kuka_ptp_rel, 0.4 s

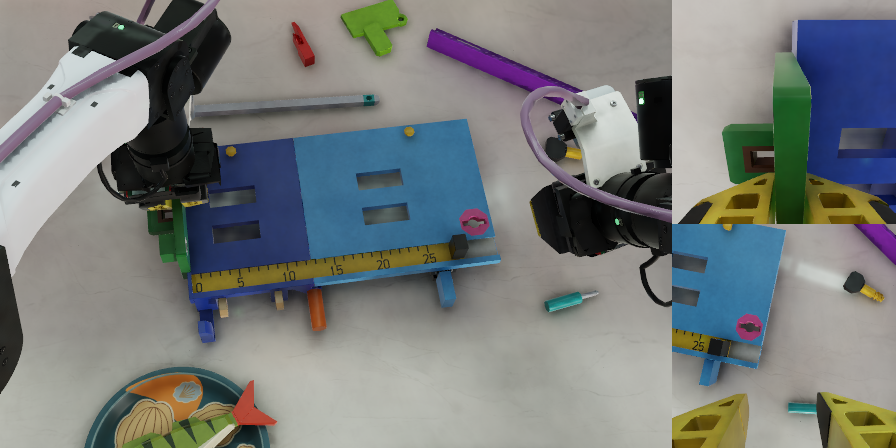R joints 8 76 66 -50 -7 -11, 324 -247 178, 47 18 -87, 34 -94 -1, 34. L joints -25 124 106 -71 0 -32, 383 125 73, 0 0 -100, 12 -99 0, 11. Camera 3 2 859, 40 -5 -91, -3 -100 4

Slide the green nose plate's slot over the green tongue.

R: GRIP(34.0)
L: PTP_REL {A1 -0.09, A2 -0.37, A3 0.82, A4 -1.15, A5 0.34, A6 -0.12}
L: GRIP(22.4)
